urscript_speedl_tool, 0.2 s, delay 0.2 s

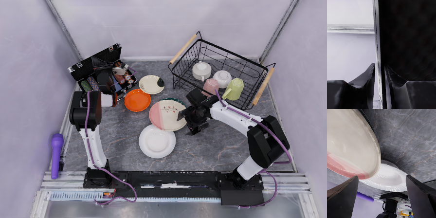R 71 877 394, -26 96 12, 47 23 -85, 74. L -372 746 716, -28 -18 94, -13 98 15, 12. Camera 969, -3 87 49, 100 3 0

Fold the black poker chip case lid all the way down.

speedl(in_tool([0.000, 0.000, 0.000, 0.00, 0.00, 0.00]), a=5) # right
rq_move(182) # right
speedl(in_tool([0.010, -0.007, 0.001, -0.50, 0.05, -0.14]), a=5) # left
rq_move(129) # left
